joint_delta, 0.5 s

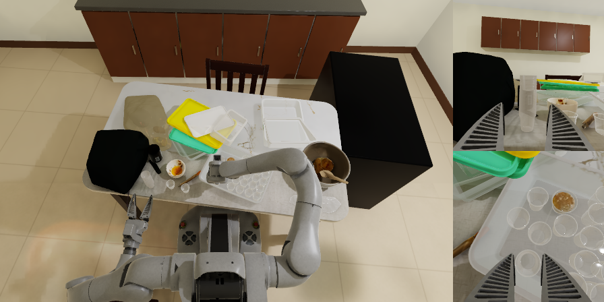R joints 19 -16 -127 -106 165 7 -55, 507 15 51, 34 0 -94, 1 -100 0, 47. L joints 108 66 53 -79 -33 -78 38, 391 383 79, 99 -10 9, -10 -100 0, 75. Camera -97 4 1322, 52 -3 -85, -1 -100 3

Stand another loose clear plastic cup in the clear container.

R543499537460521480470501 L500500500500500500500501
